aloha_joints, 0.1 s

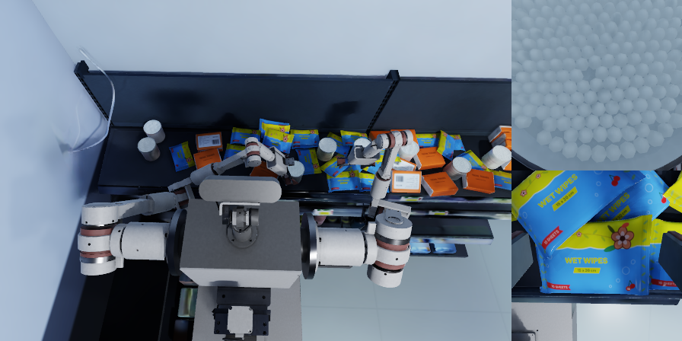R joints 135 -68 -85 -118 31 148 10, 396 -403 100, 25 0 -97, 0 -100 0, 78. L joints -119 -107 157 -97 -27 88 4, 386 -185 36, 5 -56 -82, -100 -9 0, 72. Camera -198 -33 1171, 47 1 -88, 3 -100 0
[-2.078, -1.874, 2.739, -1.697, -0.465, 1.531, 0.073, 0.93, 2.364, -1.187, -1.478, -2.062, 0.542, 2.591, 0.182, 1.00]

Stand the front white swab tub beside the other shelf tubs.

[-2.085, -1.879, 2.730, -1.705, -0.476, 1.537, 0.070, 0.73, 2.364, -1.187, -1.478, -2.062, 0.542, 2.591, 0.182, 1.00]
